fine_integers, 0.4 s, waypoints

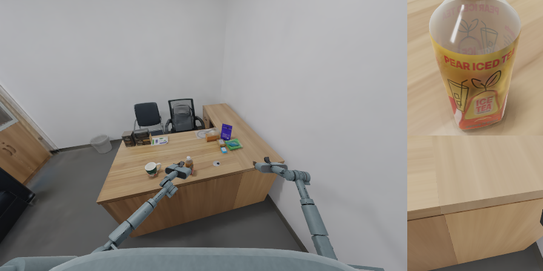R 657 -402 208, 80 1 -60, 2 -100 2, 88. L 701 138 137, 83 -28 -48, -32 -95 0, 88. Base. Camera 21 1 908, 81 1 -58, 1 -100 0
65722,-40167,20807,28077,451,13970,8763,70054,13818,13708,25376,-4224,15037,8753,0,0,0

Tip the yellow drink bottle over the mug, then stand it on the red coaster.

65706,-40189,20797,28076,447,13967,8763,74512,12140,11485,25358,-4157,15039,8753,-8,0,-4
